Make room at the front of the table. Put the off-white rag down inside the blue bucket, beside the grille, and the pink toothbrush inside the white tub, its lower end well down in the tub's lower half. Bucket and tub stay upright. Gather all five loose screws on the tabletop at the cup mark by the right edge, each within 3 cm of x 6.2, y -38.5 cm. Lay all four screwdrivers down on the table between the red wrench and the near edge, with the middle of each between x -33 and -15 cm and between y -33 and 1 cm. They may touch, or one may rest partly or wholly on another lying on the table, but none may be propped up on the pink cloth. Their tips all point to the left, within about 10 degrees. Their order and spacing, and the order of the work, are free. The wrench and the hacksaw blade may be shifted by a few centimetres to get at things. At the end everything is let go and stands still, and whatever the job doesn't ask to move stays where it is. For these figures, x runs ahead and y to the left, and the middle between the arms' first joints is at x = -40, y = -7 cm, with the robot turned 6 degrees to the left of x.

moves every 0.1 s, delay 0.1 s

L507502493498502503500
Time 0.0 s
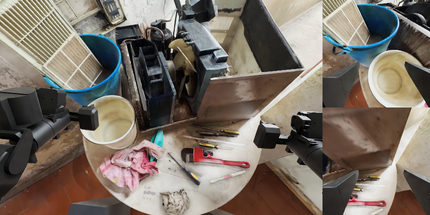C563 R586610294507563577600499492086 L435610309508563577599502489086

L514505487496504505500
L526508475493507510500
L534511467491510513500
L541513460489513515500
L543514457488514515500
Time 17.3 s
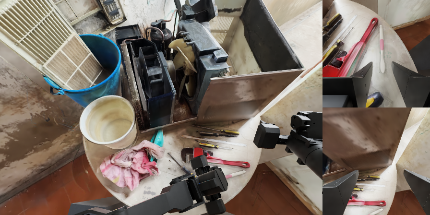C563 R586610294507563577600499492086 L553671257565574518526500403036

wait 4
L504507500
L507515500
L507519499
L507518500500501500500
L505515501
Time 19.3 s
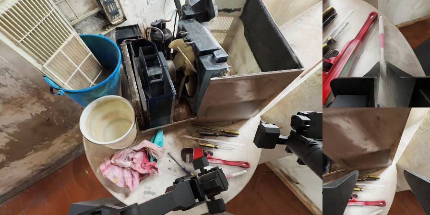C563 R586610294507563577600499492086 L556674257565574517526500403009

L497472499
L499479499
L499491499
L500496499
hold
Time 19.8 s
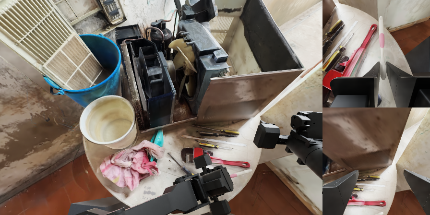C563 R586610294507563577600499492086 L555666257565574517526500403009

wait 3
L492493498500499500491
L482488497499497501491
L467479494499494501491
L456472492499492502491
L446465490499490502491
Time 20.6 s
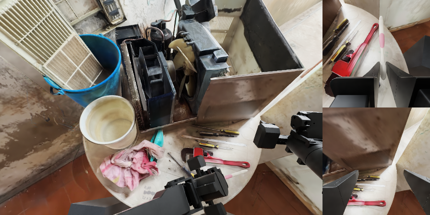C563 R586610294507563577600499492086 L544657255563575521532500405009

L441462489499489502491
L439461488499489502491
L440461489499489502491
L439462492499488502491
L438462495499487501491
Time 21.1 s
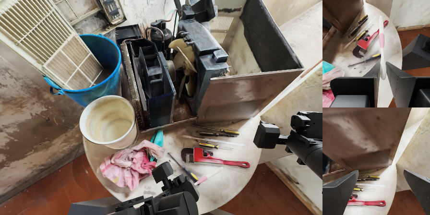C563 R586610294507563577600499492086 L515636249555577532549500413009

L437465502498485502491
L436466508497483502491
L436469517497481503491
L436472523496481503491
L438477532496479503491
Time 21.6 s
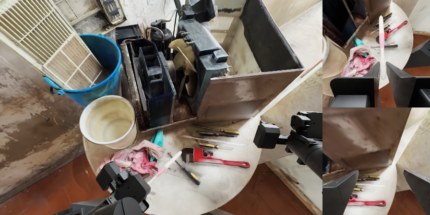C563 R586610294507563577600499492086 L483618255541580543574499433009

L440480537496478503491
L442482540496477503491
L443483542497477503491
L449492542495479504491
L456499542494482504491
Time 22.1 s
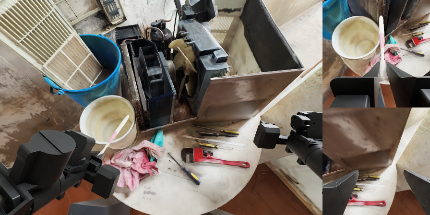C563 R586610294507563577600499492086 L454610274519585549594499466009

L474517539488488505491
L488530536484493505491
L499540531481497505491
L503543526481499505491
L505541519484500504491
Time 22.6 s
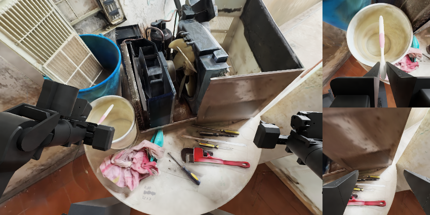C563 R586610294507563577600499492086 L447624291505596526598500478009

L504538514487500503491
L502535509489500502491
L501536507490500502491
L501536506490500502491
L501535506490500503491
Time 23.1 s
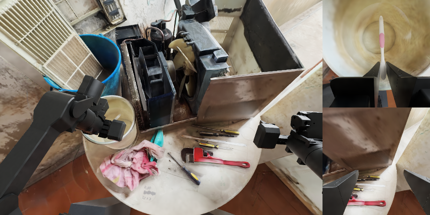C563 R586610294507563577600499492086 L448643296501600507598500478009

L502527504492500502491
L501520503494500501491
L500510502497500500519
L499504500499500500519
L500501499500500500517
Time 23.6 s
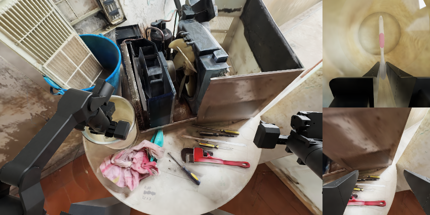C563 R586610294507563577600499492086 L448651297500600498598500478030

hold
hold
hold
hold
hold
R493506497498505506460 L500489500503500500500
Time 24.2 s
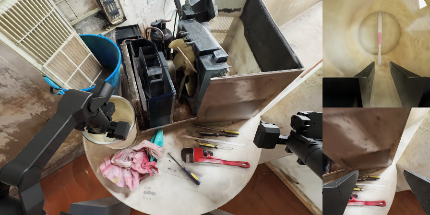C563 R586610294507563577600499492086 L448651297500600498598500478028

R486513494495509512460 L499479500506500499500
R476526489491518521464 L500465500511500498500
R469534485488524526486 L500457499513500498500
R463540482486531530506 L497452496515500497540
R461542480485534531500 L495452493516500497540
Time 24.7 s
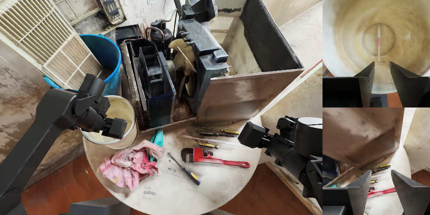C563 R573623287506577563587527458035 L448634297503599516597500477042

R458543480484537529500 L486456484519499496540
R459543480484539526500 L479459475521498495522
R459544480484541523500 L477467474520498495508
R459544480483542521500 L479474476517498496500
R459543480483543518500 L485483483511499497500
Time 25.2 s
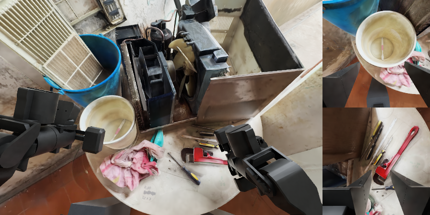C563 R552644277506593536523534409034 L439615287509588547598500481085

R458542480483544516500 L490488488508499498500
R460540481484543512500 L495495494504500499500
R462537482484541510500 L499498498
R469531485487534506500
R475525487489528504500
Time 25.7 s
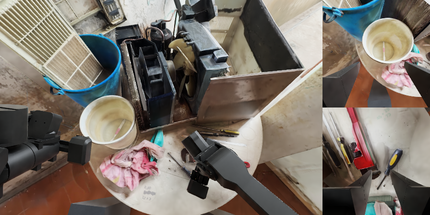C563 R533663266503600506450507413034 L437612283511584554598500481085

R482518491492520502500
R487514494494515501500
R493506498497508500500
R497502499
hold
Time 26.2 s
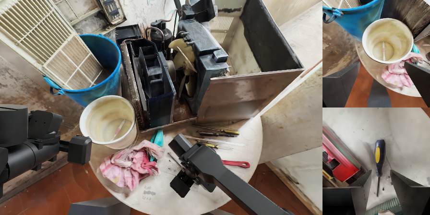C563 R528669264503600498433501426034 L437612283511584554598500481085

hold
hold
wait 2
R500502500
R500504501
R500505501
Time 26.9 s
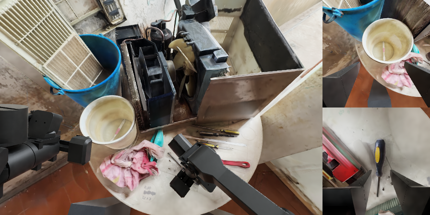C563 R528670264503600498433500426034 L437612283511584554598500481085

R499504501
R500503501
R500504501
R500504501
R500504501501501501500
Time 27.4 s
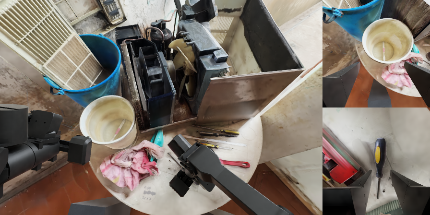C563 R527672264503600498433500426034 L437612283511584554598500481085

R500505501
R501504501
R499503502
R500504501
R500504501
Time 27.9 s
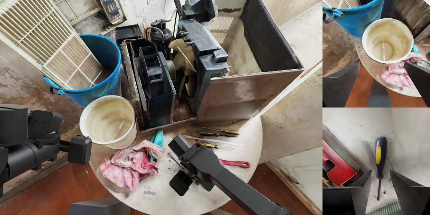C563 R527674265502600498432500426034 L437612283511584554598500481085

R500504501
R500505500
R500505500
R500505501
R501504500
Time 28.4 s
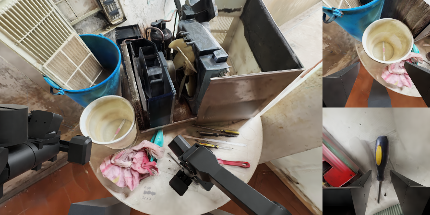C563 R527676265502600498432500426034 L437612283511584554598500481085

R500504500
R501504500
R500505500
R500505500
R500505500
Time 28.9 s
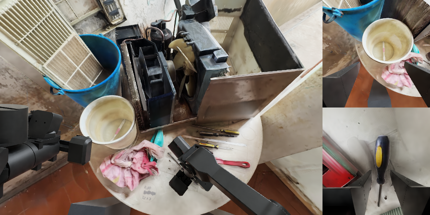C563 R527678265502600498432500426034 L437612283511584554598500481085

R501504500
R500504500
R500505500
R500505500
R501504500
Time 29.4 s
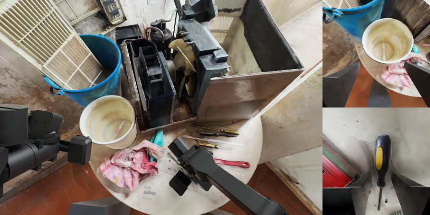C563 R527680265502600498432500426034 L437612283511584554598500481085

R500504500
R500504500
R500505500
R501505500
R501505500
